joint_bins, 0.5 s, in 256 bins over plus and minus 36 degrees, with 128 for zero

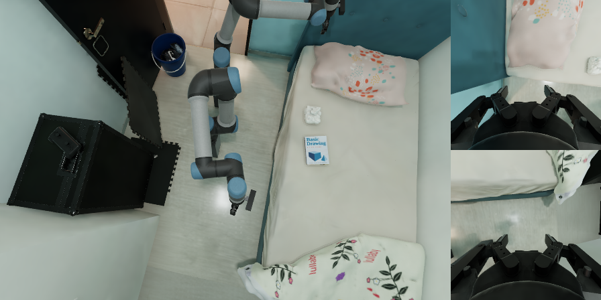R joints 108 -97 103 -109 -89 -65, 282 -674 783, 9 -20 -97, -13 -97 19, 85. L joints -169 -74 78 -104 -89 6, 610 511 782, 17 4 -98, 9 -100 -3, 85. Camera 221 -673 1881, -5 23 -97, 98 21 0

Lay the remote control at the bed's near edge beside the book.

70 76 164 138 128 182 255 128 128 128 128 128 128 255
